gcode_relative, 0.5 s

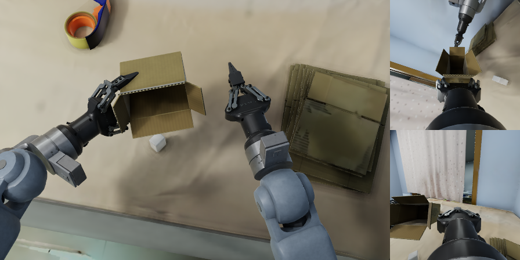R 601 56 234, 88 46 -13, 46 -89 0, 0. L 534 232 201, 80 -57 -19, -37 -21 -91, 79. Camera 115 43 1167, 34 6 -94, 17 -98 0

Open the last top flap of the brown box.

T2 G91 G1 X-8.0 Y18.5 Z-20.6 A-25.4 B24.7 C3.3 S63.6
